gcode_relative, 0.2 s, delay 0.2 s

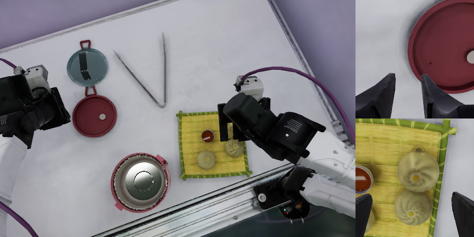R 222 -209 105, 47 -8 -88, -21 -98 -2, 81. L 430 266 100, 49 -4 -87, -7 -100 1, 28. Camera 156 -4 755, 22 -8 -97, -34 -94 0

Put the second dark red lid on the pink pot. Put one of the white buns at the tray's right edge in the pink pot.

T1 G91 G1 X0.3 Y-0.1 Z-0.1 A-0.1 B0.2 C0.1 S81.4
T2 G91 G1 X-1.0 Y1.1 Z-0.5 A0.2 B0.2 C0.2 S27.6
